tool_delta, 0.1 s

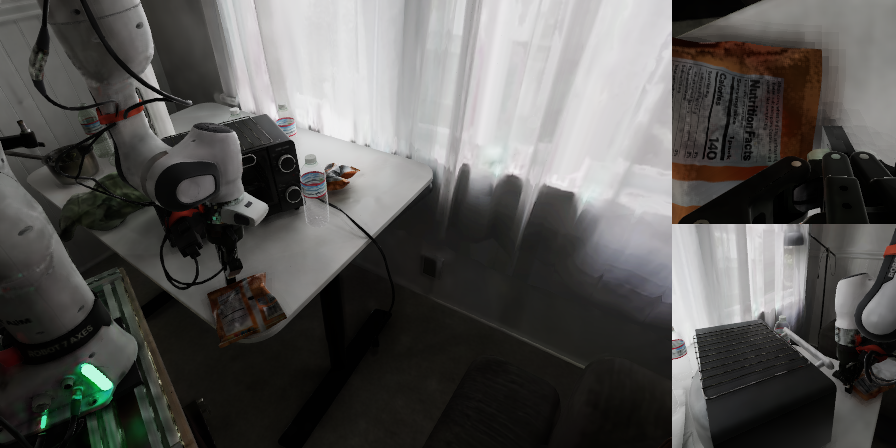R -277 609 593, -12 98 -12, -50 5 86, 0. Camera 627, -4 62 78, 100 7 0

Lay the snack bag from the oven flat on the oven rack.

R506484499502500486501
